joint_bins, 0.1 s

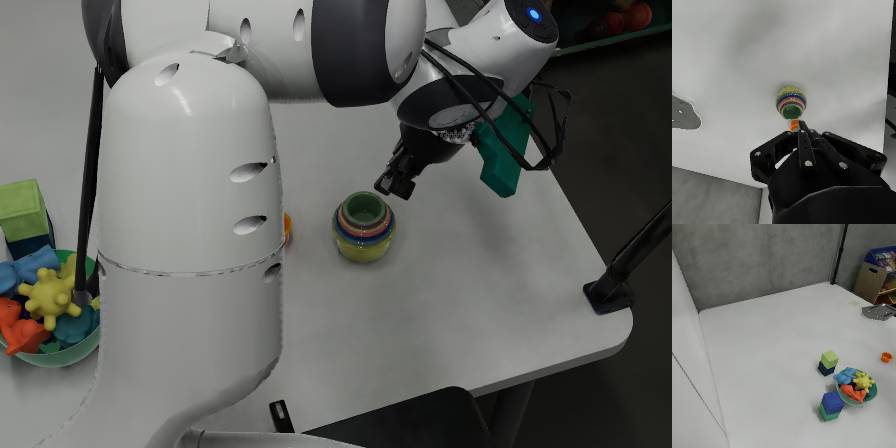R joints -20 35 -22 -117 53 134 -135, 463 -315 148, 22 33 -92, -81 58 2, 0. Camera -251 -8 1152, 55 -19 -81, -32 -95 0

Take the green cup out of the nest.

127 130 129 129 129 128 128 0
